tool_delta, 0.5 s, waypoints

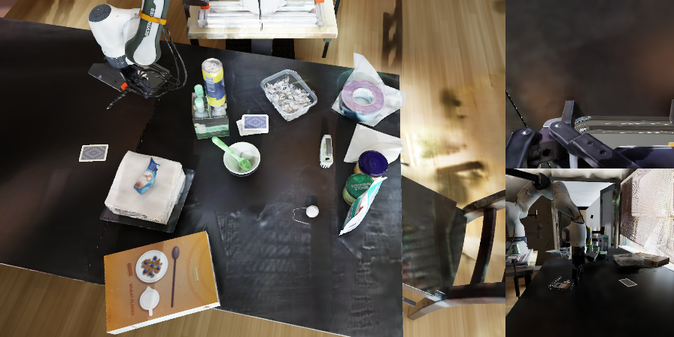R -433 949 813, 0 100 2, -86 -2 52, 88. Camera 950, 0 89 46, 100 0 0

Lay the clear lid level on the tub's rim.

R477512500502502506500
